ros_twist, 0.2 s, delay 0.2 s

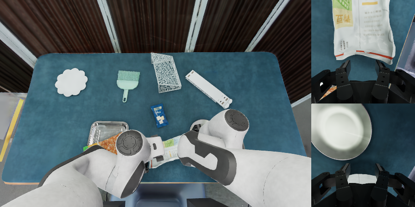R 325 -184 58, -6 15 -99, -98 -20 3, 50. L 279 40 57, -4 -4 -100, -98 -21 5, 50. Camera 216 -15 849, 36 0 -93, -3 -100 -1

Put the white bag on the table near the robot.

right_twist: {linear: {x: -0.004, y: 0.001, z: -0.046}, angular: {x: 0.03, y: 0.00, z: -0.04}}
right_gripper: {position: 0.050}
left_twist: {linear: {x: -0.003, y: 0.000, z: -0.044}, angular: {x: -0.01, y: 0.00, z: 0.01}}
left_gripper: {position: 0.050}
